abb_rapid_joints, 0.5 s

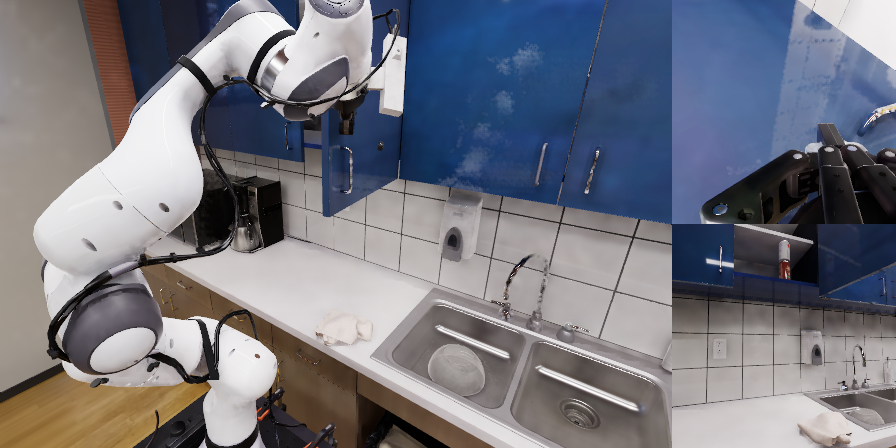R joints 4 -50 -22 -104 25 101 -135, 320 -94 786, 75 44 -50, -43 -25 -87, 0. Camera -327 -530 856, 75 55 -37, 59 -81 0
MoveAbsJ [3.5,-50.4,-22.4,-104.3,25.0,100.6,-135.4], vmax, fine, tool0;
g_MoveTo 0.0;

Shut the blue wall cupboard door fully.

MoveAbsJ [0.7,-53.8,-16.5,-109.3,25.8,104.5,-132.0], vmax, fine, tool0;
